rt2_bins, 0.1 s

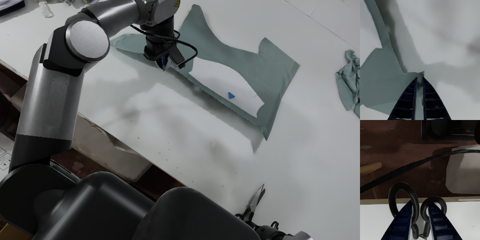R 180 -363 23, 1 1 -100, 0 100 1, 25. L 492 237 130, -7 -25 -97, -95 30 0, 9. Camera 113 88 877, 31 -3 -95, 54 -82 20

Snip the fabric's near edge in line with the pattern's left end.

0 127 128 126 128 128 129 255 128 128 128 128 128 128 255
